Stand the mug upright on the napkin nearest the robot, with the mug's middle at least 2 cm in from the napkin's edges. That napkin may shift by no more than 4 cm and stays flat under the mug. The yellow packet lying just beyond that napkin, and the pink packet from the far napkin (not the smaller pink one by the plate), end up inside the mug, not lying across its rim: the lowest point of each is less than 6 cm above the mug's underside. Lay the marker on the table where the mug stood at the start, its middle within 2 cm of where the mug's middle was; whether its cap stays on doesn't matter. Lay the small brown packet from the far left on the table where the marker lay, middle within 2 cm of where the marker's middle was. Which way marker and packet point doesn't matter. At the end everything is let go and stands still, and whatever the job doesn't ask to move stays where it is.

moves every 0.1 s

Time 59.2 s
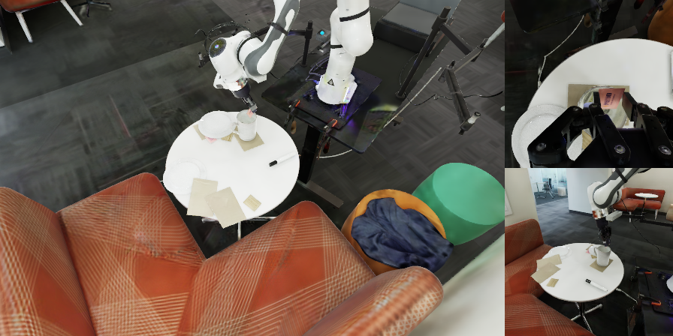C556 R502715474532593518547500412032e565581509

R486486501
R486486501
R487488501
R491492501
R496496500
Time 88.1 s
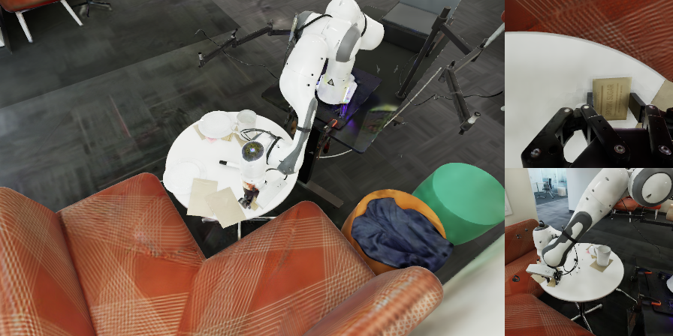C556 R502758380500600500432501426048e559623457

hold
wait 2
R500489500
R500477500
R508466513
R515455525
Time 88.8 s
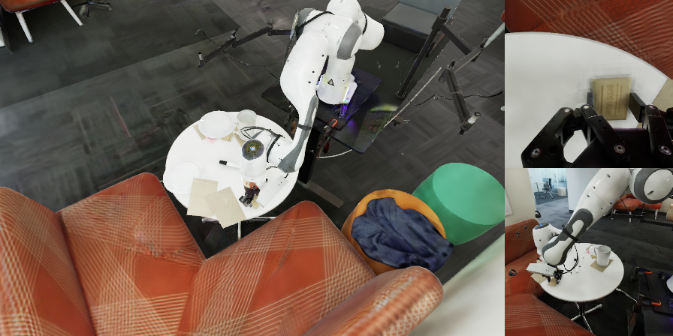C556 R504755383502600502432503426048e560620459

R521460536
R524469542498499502490
R524478543497499503490
R516486531496499503490
R515488530496499503490
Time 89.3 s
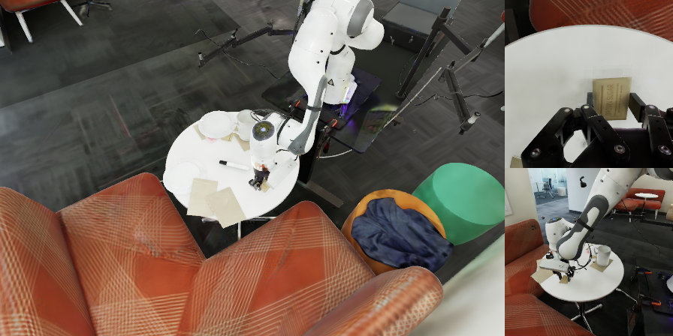C556 R514749398503600504432505427048e565605466

R515488529496499503490
R517488532496499504490
R511487523495499504490
R512486523495499504490
R513486525495499504490
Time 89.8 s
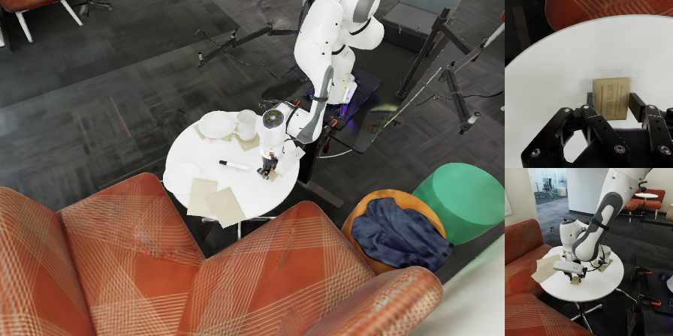C556 R521749410503600504432505427048e568599470

R515486529495499503490
R510486520495498503490
R510486521495498504490
R510486522495499504490
R512487527495499504490
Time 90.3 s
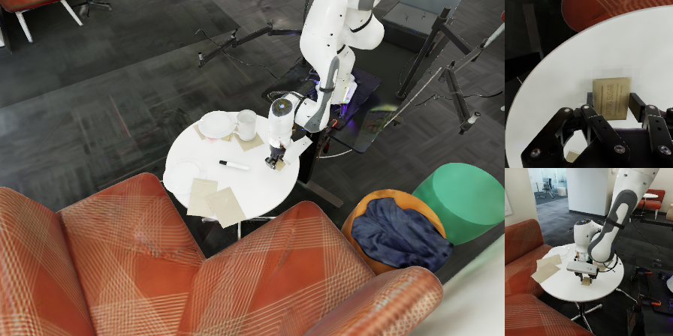C556 R530749424503600505432506427048e572592476

R508487519495499504490
R506490515495498504490
R503493510495498504490
R502496508495499504490
R500497505495499504490
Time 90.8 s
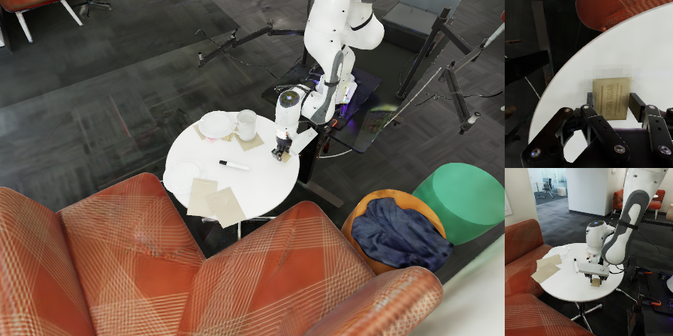C556 R536750434504600505432506427048e573589479

R496496499494499504490
R493497493494498504490
R490497489494498504490
R489499486495499503490
R489501485495499503490
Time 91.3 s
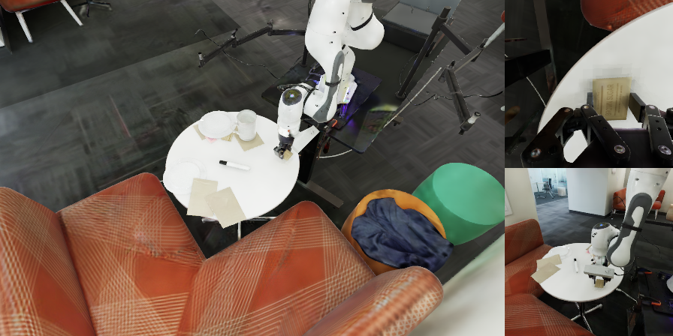C556 R539752439503600505432506427048e573589479

R488501484495499503490
R488504483495499503490
R487505482495499503490
R487504482495498504490
R486502481495498504490
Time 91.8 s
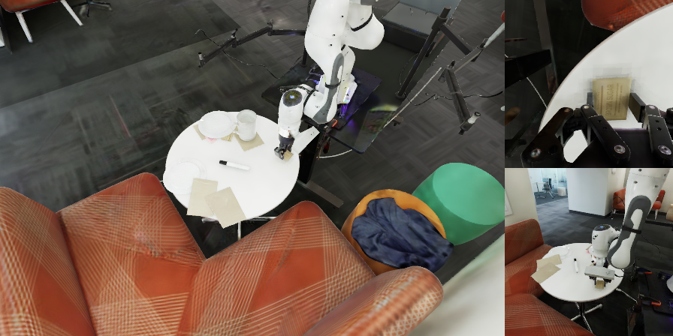C556 R539754440503600505432506427048e573590478

R486500481495498503490
R486498480495499503490
R486497480495499503490
R486497480495499503490
R488498483495499502490
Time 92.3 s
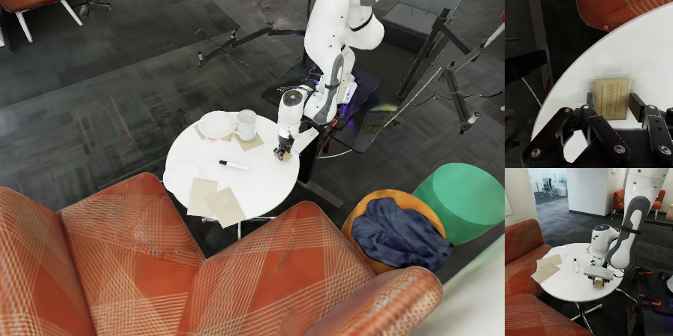C556 R537754437501600502432502426048e572591477

R491500488497499502490
R494501494
R498501498
hold
hold
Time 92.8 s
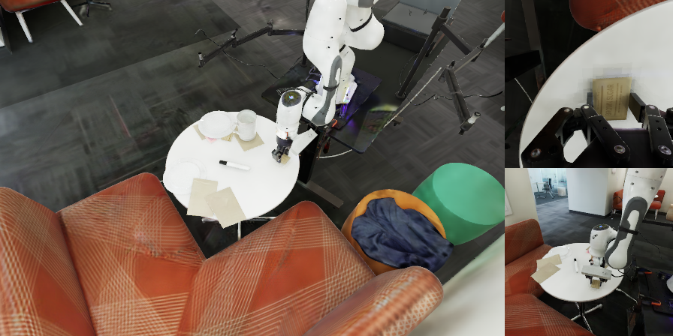C556 R535754435500600500433500426048e571592477

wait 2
R501504501
R501508501
R501510501
R501510500
R501507499
R500504498
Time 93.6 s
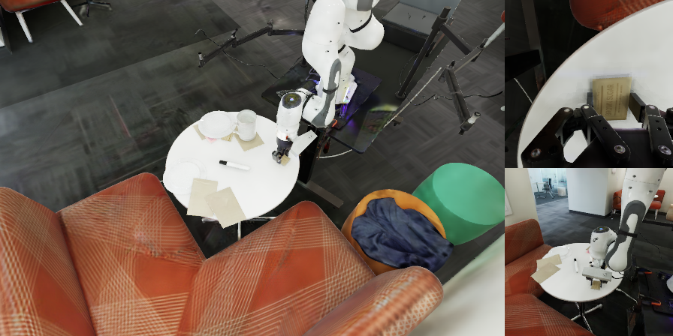C556 R536757435500600500433500426049e570593475

R500502498500500499518
R500501499500500499518
R500501499500501499518
R500501500500501499512
hold
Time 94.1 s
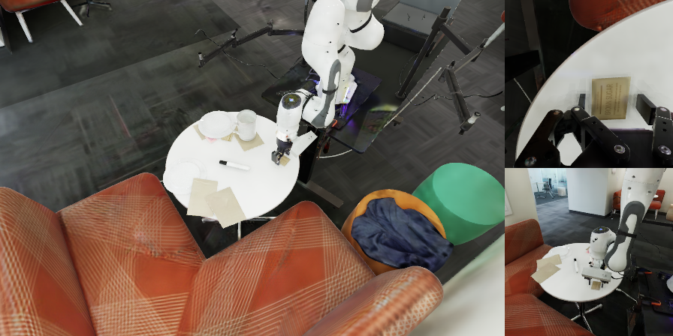C556 R535757435500600500433500426066e570594475

hold
hold
hold
hold
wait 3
R501488501
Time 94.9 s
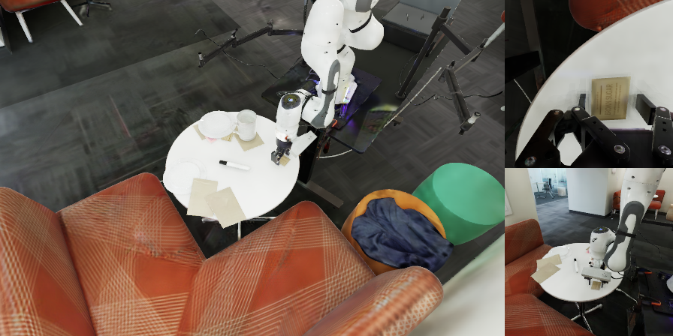C556 R535757435500600500432500426066e570593476

R501476501
R500455500500500500519
R500436501500500501519
R501430503500500501516
R505432506500499501508
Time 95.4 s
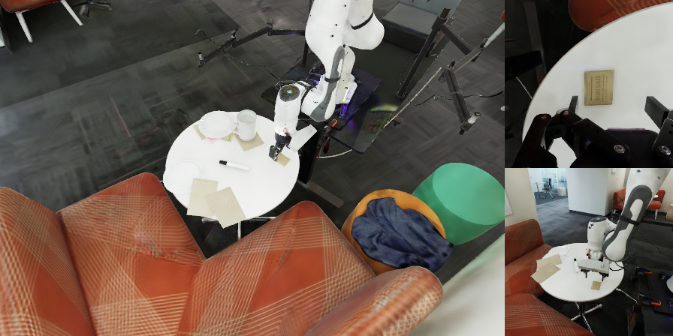C556 R534744432501600500433501426085e575587482

R508451509
R508471511
R507486512
R506495511
R504497509
